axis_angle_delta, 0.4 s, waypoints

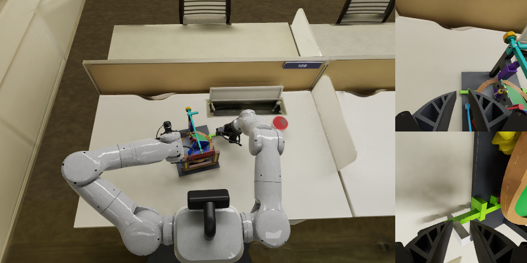R 556 -113 48, 18 51 -84, -18 86 49, 23. L 447 149 254, 63 12 -77, 21 -98 1, 26. Camera -106 45 1272, 48 -3 -87, -4 -100 1

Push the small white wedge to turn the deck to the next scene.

right position: -0.5 3.3 0.4; rotation: 0.93 -0.19 0.33 1.0; gripper: 2.3
left position: 0.0 0.0 0.0; gripper: 2.6
